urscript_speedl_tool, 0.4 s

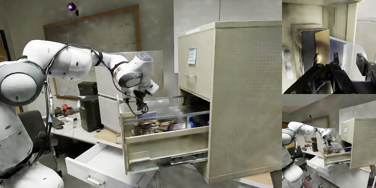R -31 292 911, -13 82 56, -14 -57 81, 34. Camera 662, -1 24 97, 100 6 0

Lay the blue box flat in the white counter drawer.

speedl(in_tool([-0.006, -0.004, 0.006, -0.03, 0.00, 0.03]), a=5)
rq_move(151)
